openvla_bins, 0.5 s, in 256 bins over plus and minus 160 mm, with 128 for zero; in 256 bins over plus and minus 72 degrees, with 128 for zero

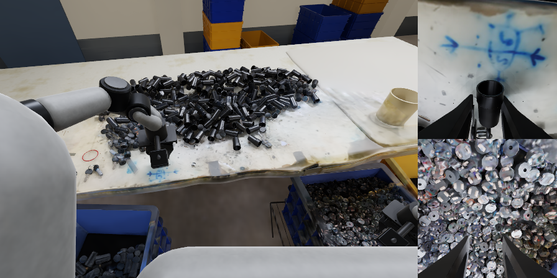R 485 263 559, 0 71 70, -52 -60 61, 33. L -143 53 636, 0 71 71, -97 16 -16, 29. Base. Camera 972, 0 -71 -71

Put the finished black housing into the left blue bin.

128 128 128 128 128 128 95 129 118 108 129 129 128 0 128 128 128
